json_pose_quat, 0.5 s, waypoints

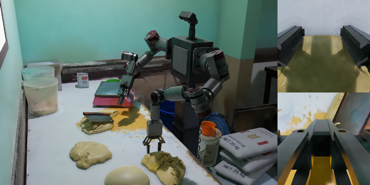R 435 -85 165, 47 39 -79, 64 -77 0, 0. L 371 369 21, -1 -5 -100, -99 11 0, 55. Camera 943 1674 907, -32 -88 -34, -94 35 0
{"right": {"position": [0.435, -0.085, 0.165], "rotation": [0.111, -0.890, -0.323, -0.302], "gripper": 0.000}, "left": {"position": [0.371, 0.369, 0.021], "rotation": [0.020, 0.666, -0.745, 0.016], "gripper": 0.055}}

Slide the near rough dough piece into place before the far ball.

{"left": {"position": [0.370, 0.377, 0.021], "rotation": [0.017, 0.668, -0.744, 0.009], "gripper": 0.056}}
